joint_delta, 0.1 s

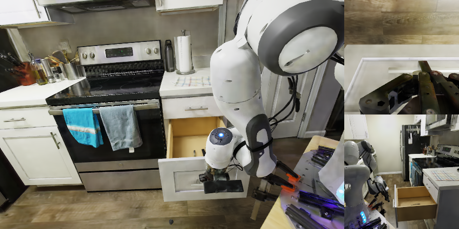R joints 59 55 -28 -141 -24 196 110, 369 146 -304, 19 -19 -96, 69 73 -1, 0. Camera 68 607 326, 69 -58 -44, -67 -74 -7

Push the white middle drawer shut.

R471636520620520521514501
